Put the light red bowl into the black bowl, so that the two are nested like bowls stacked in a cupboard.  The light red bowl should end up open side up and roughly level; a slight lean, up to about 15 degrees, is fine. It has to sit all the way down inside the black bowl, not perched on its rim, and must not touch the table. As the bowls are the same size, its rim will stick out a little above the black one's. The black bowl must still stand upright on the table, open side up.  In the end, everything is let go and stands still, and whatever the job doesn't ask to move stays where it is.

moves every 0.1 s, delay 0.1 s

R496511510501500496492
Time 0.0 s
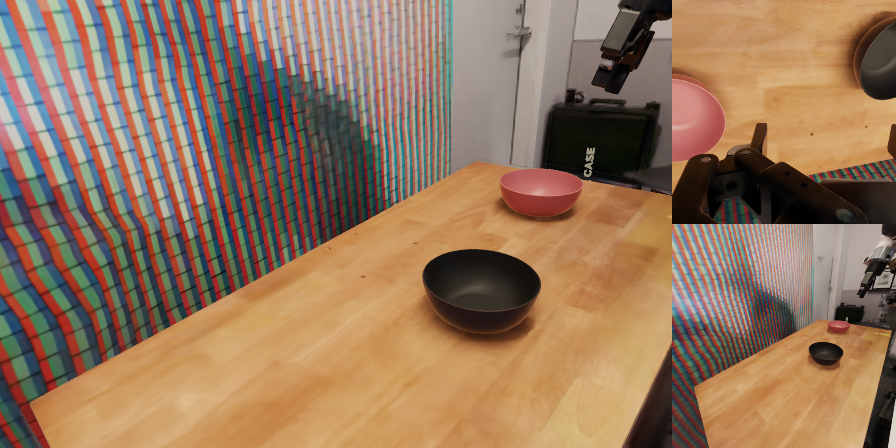C526 R601541432465594496435473429083e663433331

R491521520503500493492
R490523522503500492494
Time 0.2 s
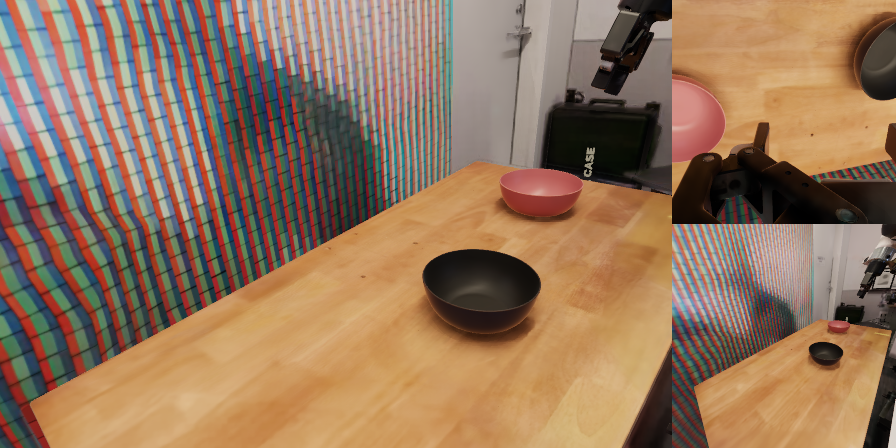C526 R601542432465594496435473429077e662433332

R487529529505500489492
R486532533505500488491
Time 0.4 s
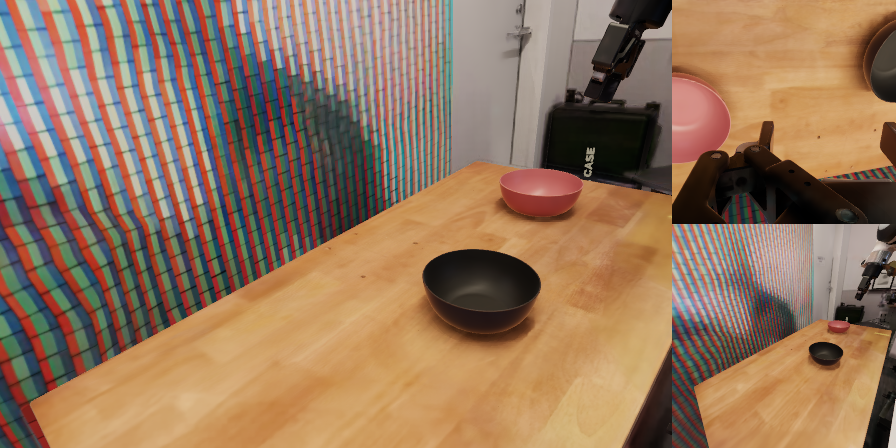C526 R599545434468595497434476428075e659433335

R485533536506500487491
R484536538506500486491
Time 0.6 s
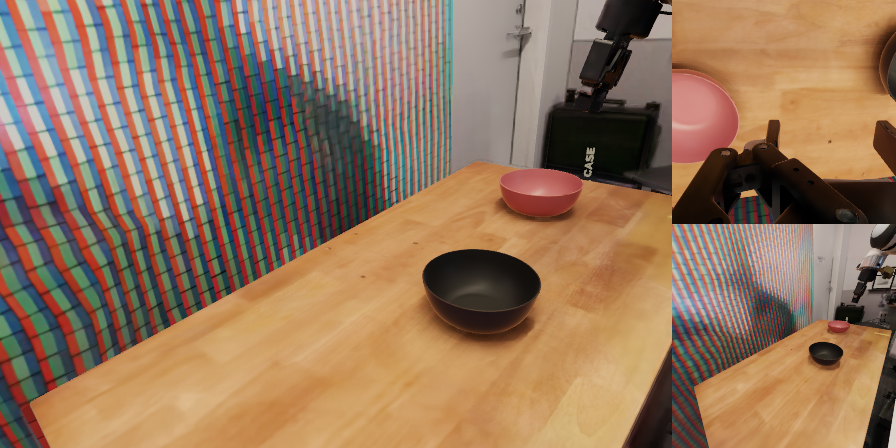C526 R598550438473596499434481428066e654434339

R484537539506501486492
R485537538506501486495
